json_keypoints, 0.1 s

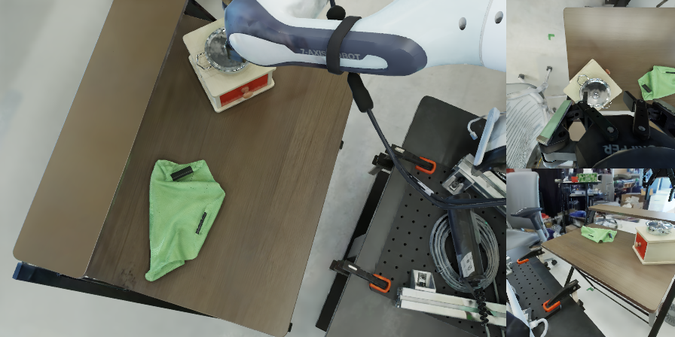R 709 -121 240, 0 1 -100, -19 98 0, 71. Camera 499 255 1102, 10 -19 -98, -89 -46 0
{"arm": {"points": [708.8, -121.8, 359.5, 717.8, -166.0, 239.3, 700.2, -76.4, 239.7]}}

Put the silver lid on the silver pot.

{"done": true}
